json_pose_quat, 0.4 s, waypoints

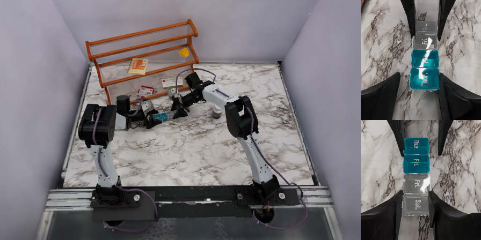R 405 66 26, -25 84 -48, 96 28 1, 39. L 390 141 20, 30 -92 -26, -95 -32 0, 57. Camera -155 47 962, 49 -2 -87, -1 -100 1
{"right": {"position": [0.405, 0.066, 0.026], "rotation": [0.406, -0.514, -0.691, -0.306], "gripper": 0.039}, "left": {"position": [0.390, 0.141, 0.020], "rotation": [0.356, 0.645, -0.464, 0.491], "gripper": 0.057}}

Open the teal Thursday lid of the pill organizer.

{"right": {"gripper": 0.025}, "left": {"position": [0.396, 0.145, 0.035], "rotation": [0.358, 0.637, -0.471, 0.494], "gripper": 0.056}}
